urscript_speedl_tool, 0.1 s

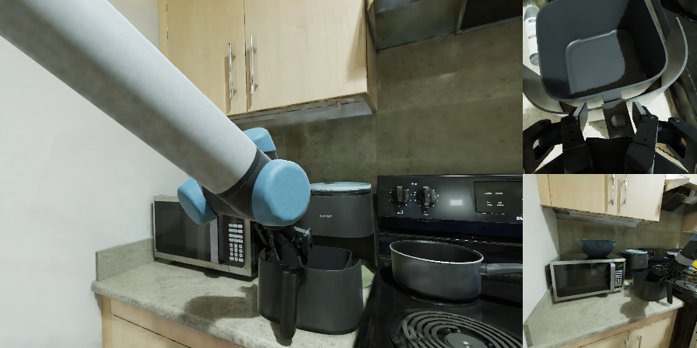R 62 190 578, 28 87 42, 77 6 -64, 52. Camera 308, 0 0 100, 100 3 0

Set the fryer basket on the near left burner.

speedl(in_tool([0.012, -0.017, -0.008, -0.20, -0.20, 0.63]), a=5)
rq_move(100)
